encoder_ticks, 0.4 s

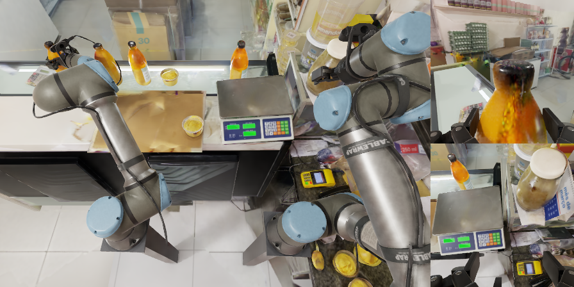R joints -74 -53 -111 -78 82 14, 371 -376 424, 50 -2 -87, -1 -100 2, 88. L joints -57 -148 -75 25 115 -7, 781 776 156, 52 82 -24, 84 -54 0, 88. Camera -170 -32 956, 51 1 -86, 2 -100 1
1208,1441,784,1161,2985,2209,88,1395,367,1200,2335,3359,1965,88

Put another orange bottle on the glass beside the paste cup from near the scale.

1208,1441,784,1161,2985,2209,88,1378,465,1061,2379,3367,1965,88
